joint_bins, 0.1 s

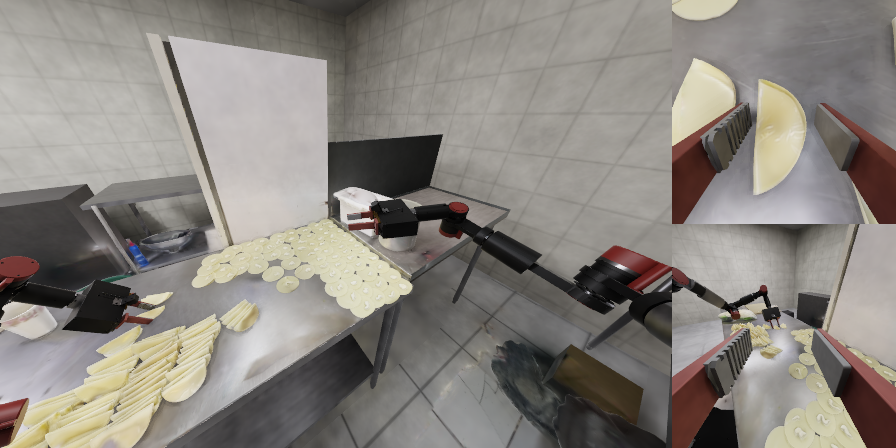R joints -15 68 26 -58 144 62 -76, 567 -44 321, -1 99 -13, 100 1 0, 49. L joints -110 -46 72 -76 -68 100 73, 490 626 13, 34 -46 -82, -84 -55 -4, 52. Torso joints 650. Base. Camera 100 2 583, 87 0 -50, 0 -100 0

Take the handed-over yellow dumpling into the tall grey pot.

128 128 128 128 128 128 128 179 127 128 129 130 128 128 128 172 128 128 128 128
